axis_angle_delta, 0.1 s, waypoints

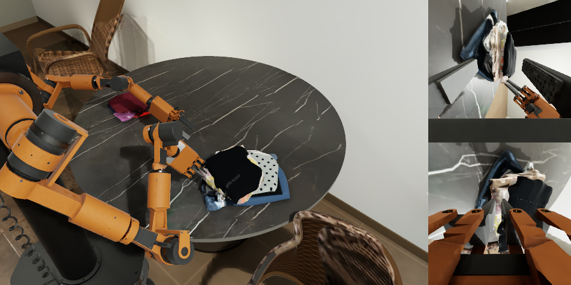R 457 -312 133, 52 -4 -85, 85 -5 53, 9. L 547 -153 161, 26 -87 -42, 3 -43 90, 72. Camera -84 -955 1053, 50 54 -68, 73 -68 0

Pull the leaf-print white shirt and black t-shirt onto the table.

right position: -0.1 1.0 0.1; rotation: 0.24 -0.71 0.66 0.6; gripper: 0.0
left position: 0.0 0.0 0.0; rotation: -0.61 0.76 0.25 0.2
